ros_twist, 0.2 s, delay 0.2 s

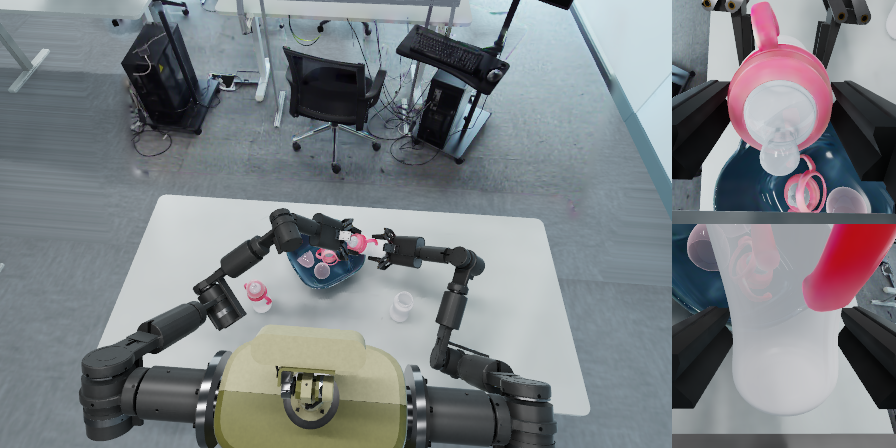R 545 -133 153, 39 66 -65, 90 -13 42, 63. L 520 -72 225, 25 -61 -75, -93 7 -37, 59. Camera -80 -42 1289, 53 3 -85, 7 -100 1

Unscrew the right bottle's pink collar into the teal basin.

right_twist: {linear: {x: -0.001, y: 0.002, z: 0.001}, angular: {x: 0.00, y: 0.00, z: 0.00}}
right_gripper: {position: 0.023}
left_twist: {linear: {x: 0.003, y: 0.007, z: 0.006}, angular: {x: -0.52, y: 1.26, z: 1.58}}
left_gripper: {position: 0.018}
